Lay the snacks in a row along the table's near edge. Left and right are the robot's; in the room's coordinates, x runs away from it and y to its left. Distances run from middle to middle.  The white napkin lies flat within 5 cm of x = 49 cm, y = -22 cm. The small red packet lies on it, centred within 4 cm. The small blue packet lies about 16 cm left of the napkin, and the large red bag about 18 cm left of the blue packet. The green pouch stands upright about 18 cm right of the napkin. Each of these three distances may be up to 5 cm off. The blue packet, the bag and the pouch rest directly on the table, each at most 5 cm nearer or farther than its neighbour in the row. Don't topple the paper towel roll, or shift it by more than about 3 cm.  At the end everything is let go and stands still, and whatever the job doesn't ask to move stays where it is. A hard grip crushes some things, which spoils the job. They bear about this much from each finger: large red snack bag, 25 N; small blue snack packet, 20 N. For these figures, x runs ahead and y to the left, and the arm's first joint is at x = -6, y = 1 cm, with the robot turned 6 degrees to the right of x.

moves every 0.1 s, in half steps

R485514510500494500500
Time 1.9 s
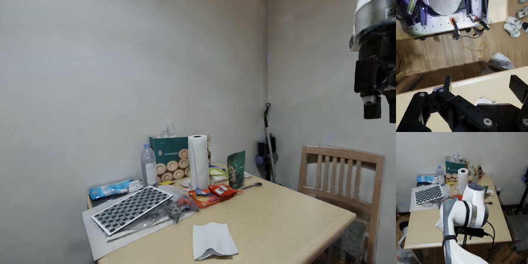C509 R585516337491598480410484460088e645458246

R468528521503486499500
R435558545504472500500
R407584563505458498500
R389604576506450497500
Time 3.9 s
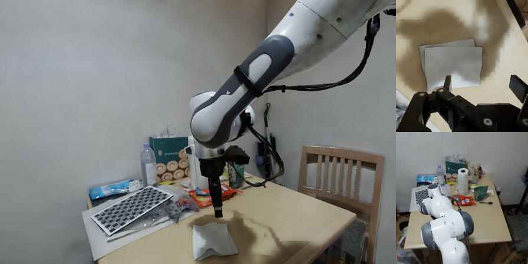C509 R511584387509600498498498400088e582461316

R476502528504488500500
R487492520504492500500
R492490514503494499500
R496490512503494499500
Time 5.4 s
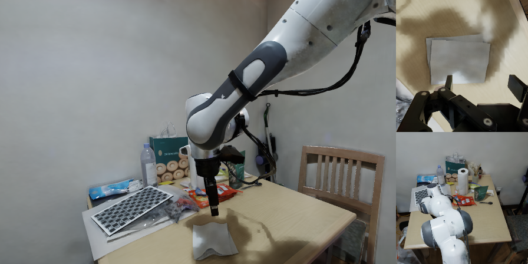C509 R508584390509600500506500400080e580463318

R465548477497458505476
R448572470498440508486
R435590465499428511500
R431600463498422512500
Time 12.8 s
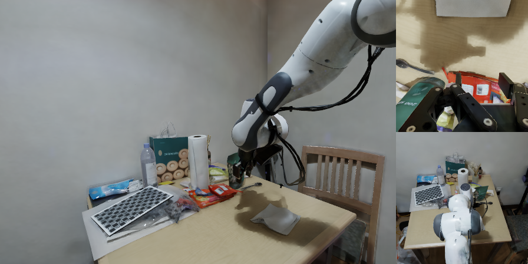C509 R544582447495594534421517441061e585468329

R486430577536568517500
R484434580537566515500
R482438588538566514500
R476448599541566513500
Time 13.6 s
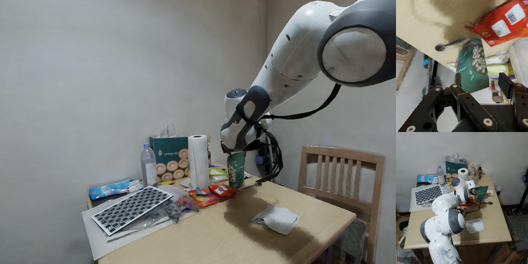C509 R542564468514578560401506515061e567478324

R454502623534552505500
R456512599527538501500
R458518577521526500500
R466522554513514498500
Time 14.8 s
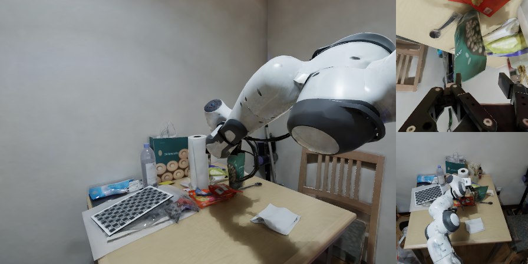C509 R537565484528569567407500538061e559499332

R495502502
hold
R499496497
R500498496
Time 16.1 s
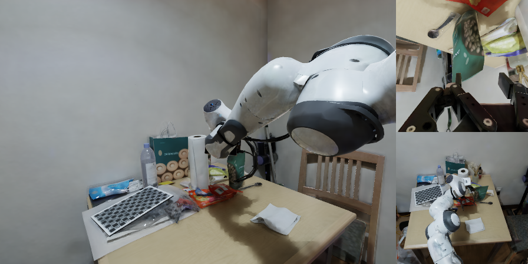C509 R536564484527569567407500538061e560500332

R504500497
R504502497
R502502496
hold
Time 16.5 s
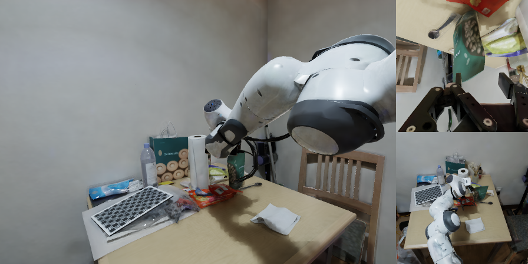C509 R536565484527570566407500538061e560499333

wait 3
R509514521
R517530543501502498500
R529556572
R537578600
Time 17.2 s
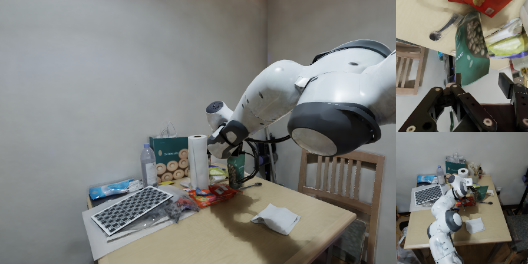C509 R540568487527571565408499539061e562502336

R529578598
R519572583
R501552557
R487536536
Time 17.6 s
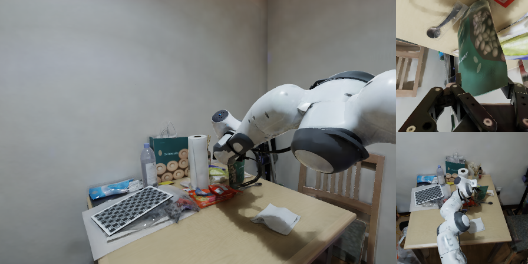C509 R546576497528570566408500540061e568512345

R481524522
R483520516
R486520513500500500460
R491522513500500500460
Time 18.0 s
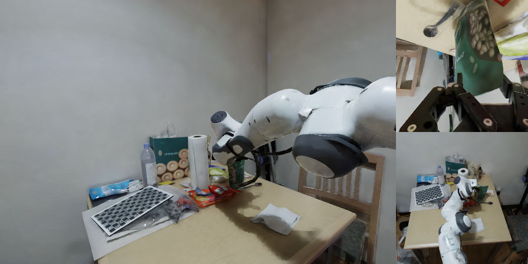C509 R544576498528570566408501539052e569515347

R493524512500500500460
R494524511500500500460
R493524508500500500464
R493524508500500500474
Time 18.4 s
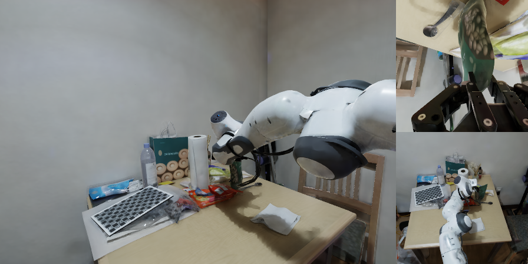C509 R544576499529570566408501539023e570516348

R492522507500498500478
R491522504500498500478
R492510502500498500478
R491498500
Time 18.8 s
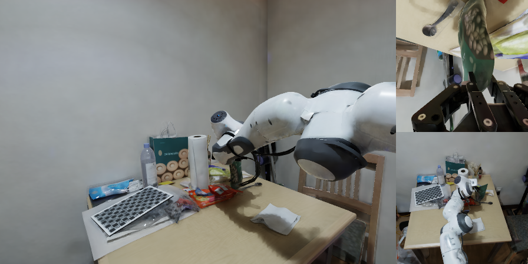C509 R544576500529570566408500539023e571517348

R491472500
R491448500
R491436500
R490426501
R491438500
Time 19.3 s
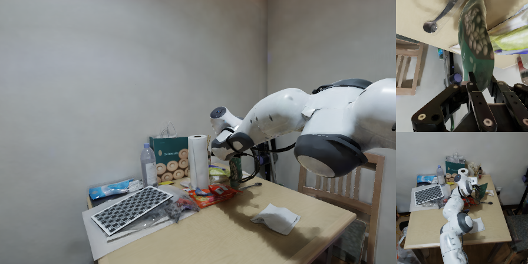C509 R544572500529570565408500540023e571515348

R491454500
R491468500
R491478500
R491478500
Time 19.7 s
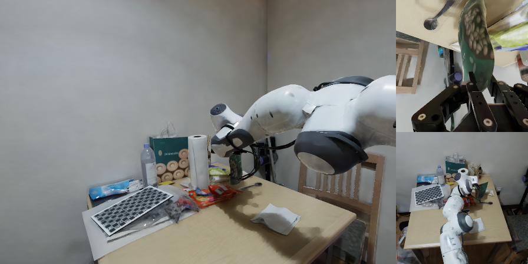C509 R544569500529570565408500540023e571514348

R491478500
R491480500
R494482499
R496490498
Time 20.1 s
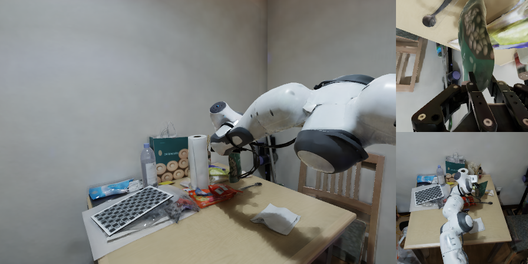C509 R543567500528570566408500538023e571513348

R499496497
hold
R502504496
R501504498
R503504499
R503502499
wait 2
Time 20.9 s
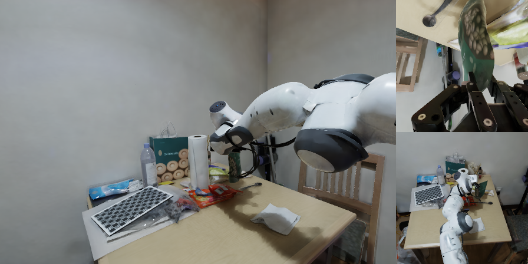C509 R543567500528570566408501538023e571513348

hold
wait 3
R519498485
R537498470502498501490
R567494443502494501490
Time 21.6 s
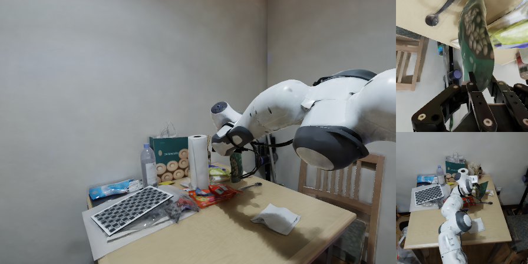C509 R546567499528569567408501538023e569509345

R565494435499492502490
R591494403496490503490
R610496380495488502490
R629496358495486502490
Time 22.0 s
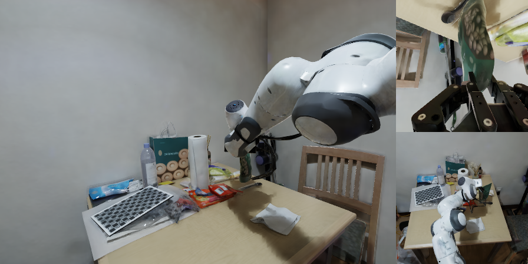C509 R559563491525567570406499535023e566495336

R643502341493486501490
R654514328491484500490
R651522325488484501490
R638514332492480502490
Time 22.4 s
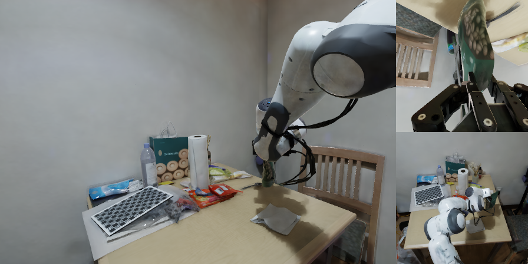C509 R584564472524568570405502532023e570477326

R607512351494478503490
R585512371497478505490
R555530402497482505490
R535546430500484504490
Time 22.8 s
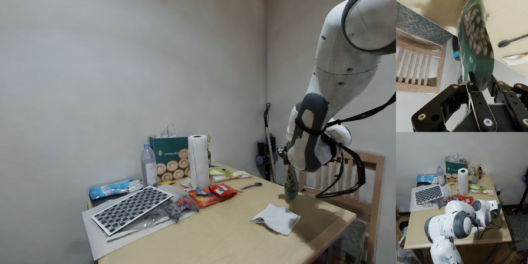C509 R601570453520570568404502527023e578466321

R514540462503488504490
R500530487504488505490
R493514505505490503490
R490502515505490503490
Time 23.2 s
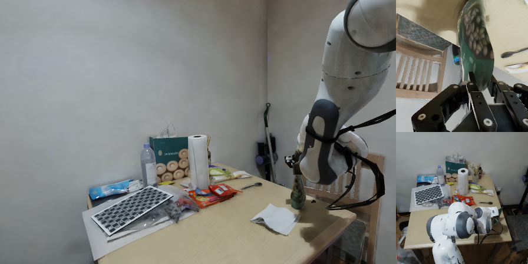C509 R604576447518571568403501525023e580466322

R490498519504492500490
R489498517504492500490
R489498517503492499490
R489498517503492499490
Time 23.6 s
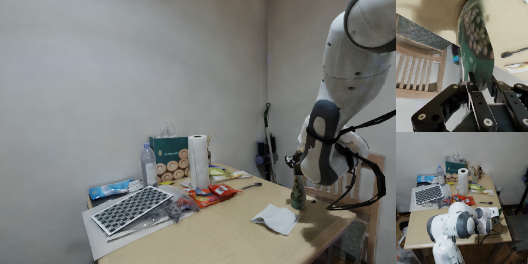C509 R604576447518570569403501525023e580466322

R489500517503492499540
R489500517503492499540
R489500517503492499540
R491498516504494502540
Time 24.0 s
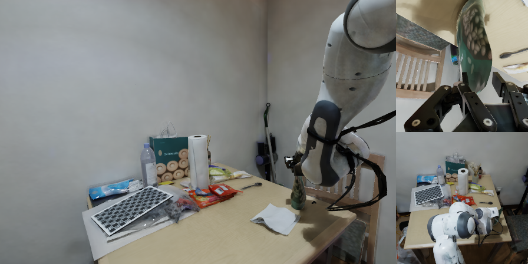C509 R603577447517570569403501523047e581466323

R493496517504496502532
R495496513502498501522
R497496510502500501512
R497498505
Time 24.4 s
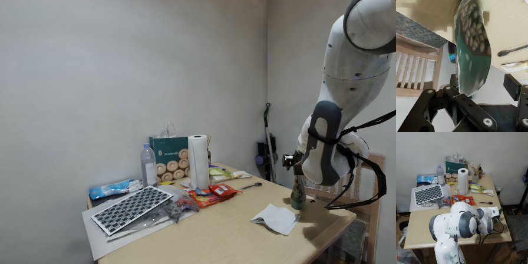C509 R603576449515569570402500521074e582466324

hold
hold
hold
hold
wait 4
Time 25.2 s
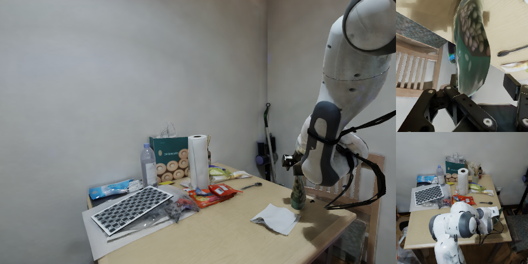C509 R603577449515570570402500521074e581466324

R496484482
R493468467
R481434433
R471408398
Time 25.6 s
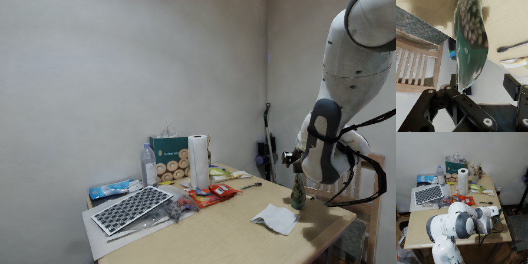C509 R602571447517567572402501522074e580465320

R424422409495486502500
R382452428489472503500
R359494467485460503486
R358516503484454500486
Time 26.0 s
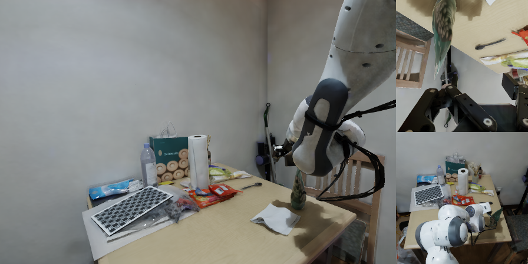C509 R583564440507568573400500509065e580459309

R365538541479450498490
R384542560478452495500
R417528562480462494500e580506588
R424528566481462492500e579516590
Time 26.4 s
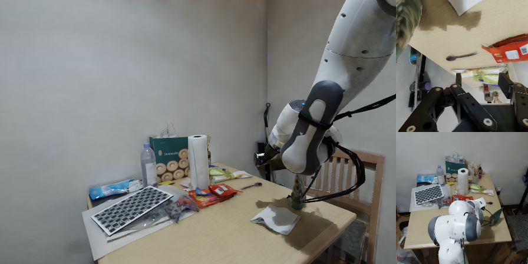C509 R566572446492575566401501487060e589460320

R438520555485470494500
R425536559481466492500
R438536548484472491500
R417558565481464490500
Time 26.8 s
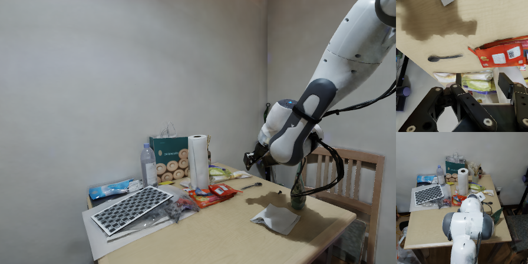C509 R556575453484580558404501473060e598464332

R401578578478456490500
R379594594473448490500
R370602607473446492500
R375602605474450493500
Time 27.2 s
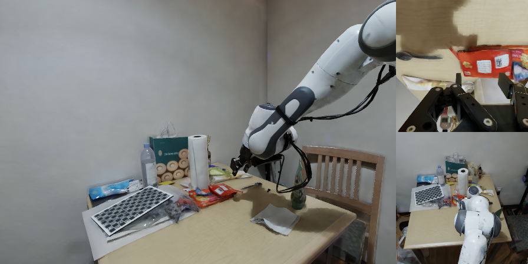C509 R541585464478588543413502451060e603478346

R378598600475454496500
R402582577479464498500
R421564558484472500500
R447542535490482501500
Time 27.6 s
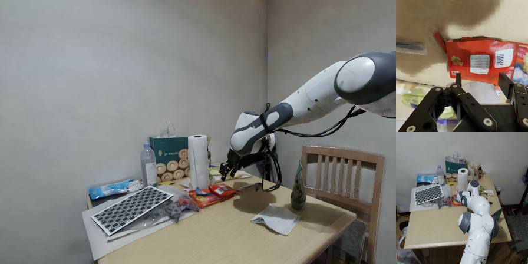C509 R531595475474591531421499438060e601498357

R460528515493488501500
R468518501494490499500
R472512489494492499500
R475510484494492499500
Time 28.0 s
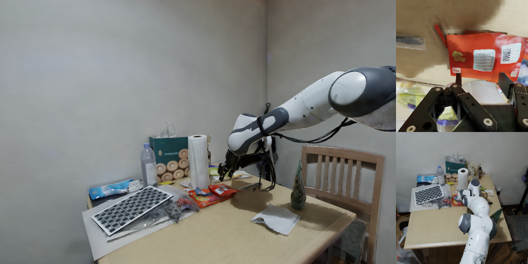C509 R529596479473591530422498437060e599505359

R476510480494492499500
R480510482496492500500
R488508489
R496506495
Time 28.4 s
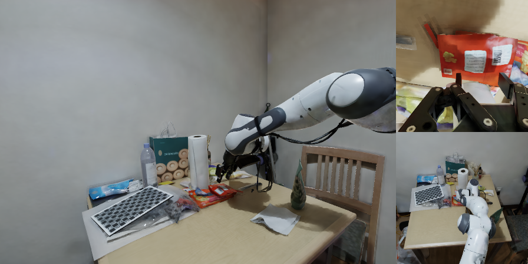C509 R526597476472592527425496434060e598505359

R503504499
R504500500
R504500500
R504498500
R504498500
R504498500
R504498500
hold
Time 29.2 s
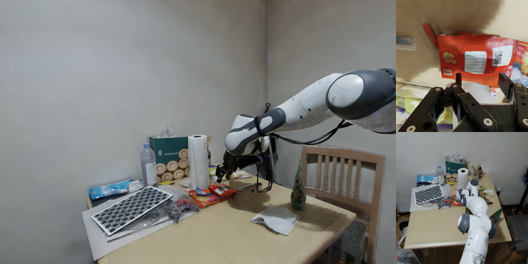C509 R526598476472592527425496434060e598506359

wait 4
R494524503
R487548507503498499500
R483560511
R477564517
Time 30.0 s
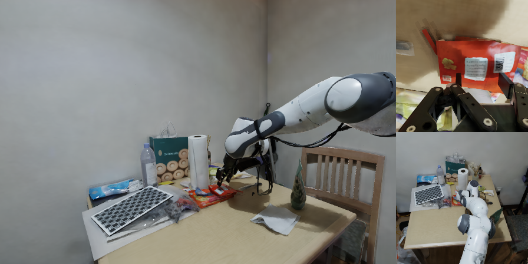C509 R526603476472592526425496434060e597508360

R477550522
R480534524
R486520522
R490512519
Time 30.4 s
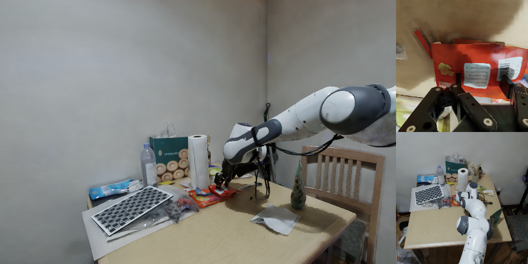C509 R524607477472592526425496434060e595514360

R491508516504502500460
R493510512504502500460
R493510510503500499460
R493510510503500499460
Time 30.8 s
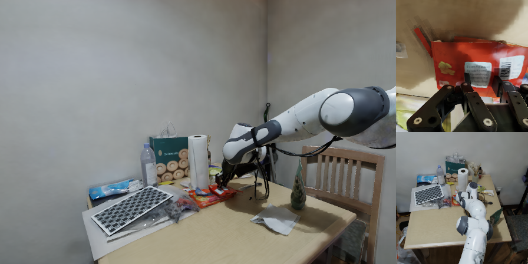C509 R524607478472592527425496434035e595515360

R493510510503500499464
R493510508503500499467
R494498506502500501467
R496488503500500500468
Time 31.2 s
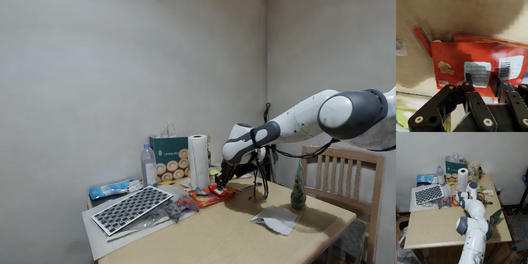C509 R523608479471592528425497434032e594516360

R503468495
R510448490
R519424478
R528408465
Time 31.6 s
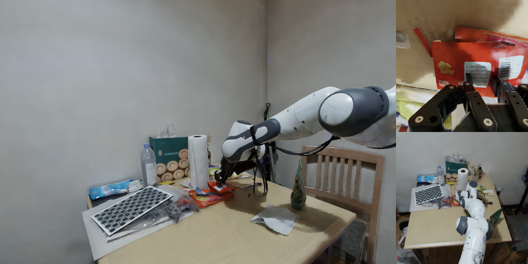C509 R523603480471591529425498434032e595513360

R532416458
R529430454
R522456455
R515476460
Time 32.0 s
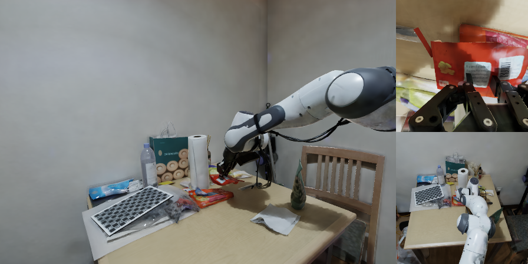C509 R526594478472591529426499433031e597504359

R507486465
R504490471
R504488475
R503484477
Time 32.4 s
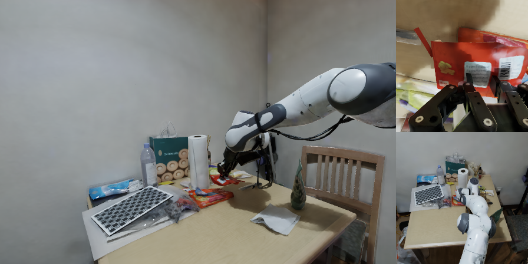C509 R527593477472592529426498433031e598502358

R503488477
R502500476
R499514477
R499522481
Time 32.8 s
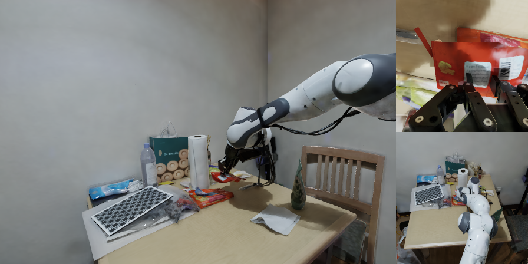C509 R527590475472592528425497434031e600498357

R497520489
R498512499
R500502504
R500498509
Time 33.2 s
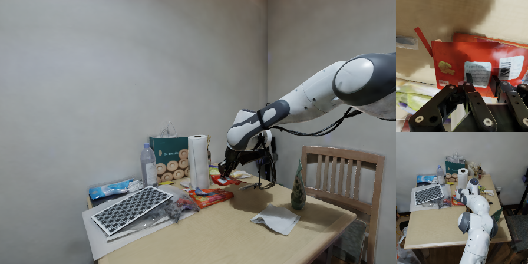C509 R527593473472592527425497434031e600498357

R500498509
R498498508
R496498507
R497498505
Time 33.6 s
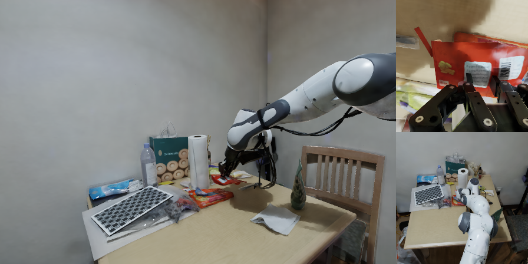C509 R527592474472592528425497434031e600498357

R497500505
R496502503
R496504503
R497504501
R497506501
R512504482501502498490
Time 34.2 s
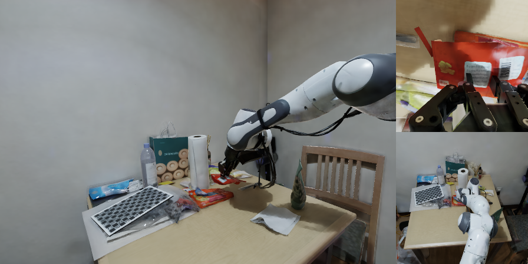C509 R527592474471592528425497434031e600498357

R529504463
R564502423504504497490
R599498383503508495490
R632492348502510492490
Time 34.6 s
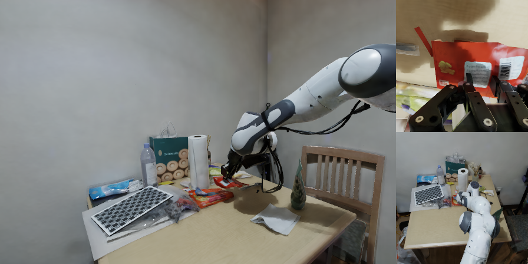C509 R531594468470591530424497435031e603492355

R649486324501512489490
R660484309501512489490
R661490298501512489490
R648504309501512489490
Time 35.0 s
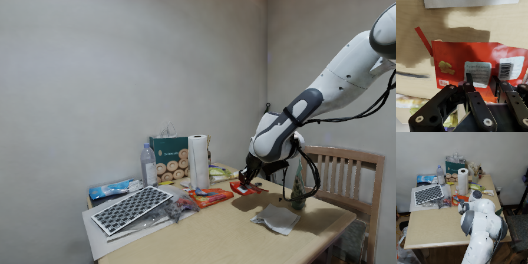C509 R549594449474591533421500438031e611474346

R633514329501512489490
R606534362502508492490
R581548392503506495490
R557544424
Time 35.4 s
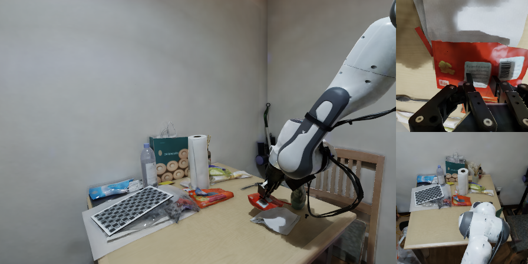C509 R563601432478591534419502441031e613467338

R537536447
R522518467
R514508478
R511504483
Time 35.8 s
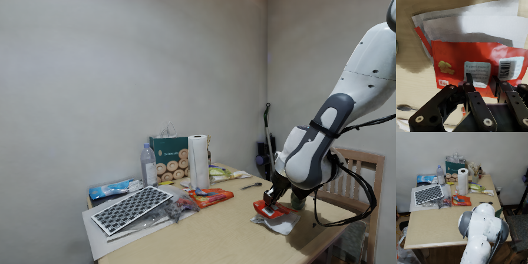C509 R565605428478592534419502442031e612467339

R511502483
R511502483503500499536
R511502483503500499535
R510502485503500499535
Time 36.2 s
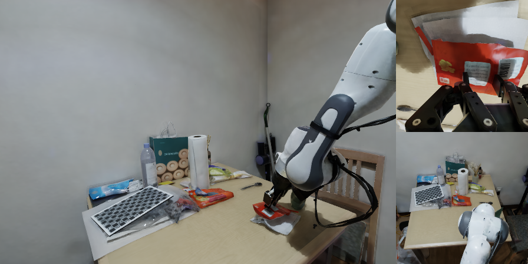C509 R566605427478591534419503442045e612467339

R510502485501498498526
R510502485501498498516
R510502485501500498507
R510502485
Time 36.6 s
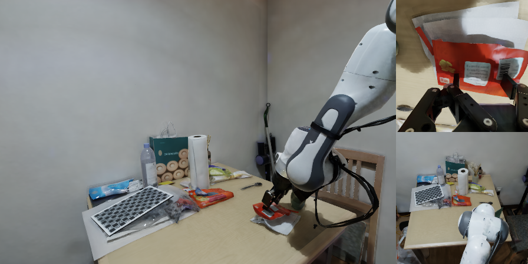C509 R566606427479591534419503442066e612467339

R509500487
R506498489
R504494493
R502492496
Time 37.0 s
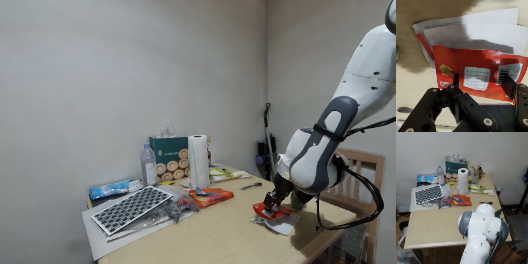C509 R567607426479591535419503442066e612467339

R501492498
R501494498
R501496498
hold
